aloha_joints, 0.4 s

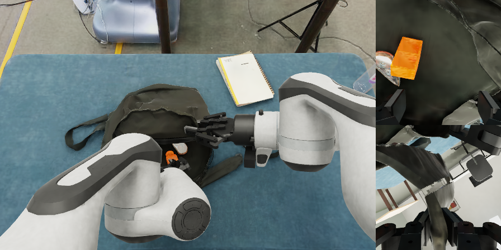R joints -3 2 5 -144 90 110 24, 463 -20 240, 14 95 -28, -81 28 52, 11. L joints -14 -7 -18 -157 62 152 16, 383 71 128, 45 26 -86, -52 85 -1, 70. Camera 210 -9 852, 39 0 -92, 0 -100 0
[-0.242, -0.127, -0.311, -2.744, 1.085, 2.648, 0.280, 0.82, -0.050, 0.030, 0.091, -2.509, 1.562, 1.917, 0.424, 0.13]

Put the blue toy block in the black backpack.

[-0.152, -0.335, -0.161, -2.875, 0.825, 2.464, 0.274, 0.82, -0.050, 0.030, 0.091, -2.509, 1.562, 1.917, 0.424, 0.00]
